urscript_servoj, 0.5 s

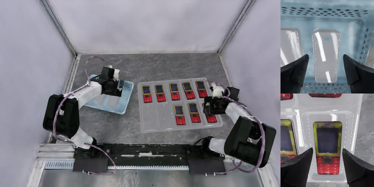R joints -23 76 33 -21 -13 -23, 242 -384 29, 48 3 -87, 5 -100 -1, 64. L joints -17 94 57 -24 -2 -3, 348 214 63, 49 -10 -87, -21 -98 0, 80. Camera -111 18 857, 50 3 -87, 1 -100 -3
servoj([-0.4018, 1.3227, 0.5782, -0.3745, -0.2314, -0.4058]) # right
rq_move(73) # right
servoj([-0.2931, 1.6326, 0.9998, -0.4157, -0.0434, -0.0523]) # left
rq_move(27) # left

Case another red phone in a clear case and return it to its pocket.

servoj([-0.4036, 1.3245, 0.5782, -0.3703, -0.2343, -0.4069]) # right
servoj([-0.2961, 1.6339, 0.9697, -0.4045, -0.0433, -0.0655]) # left
rq_move(25) # left
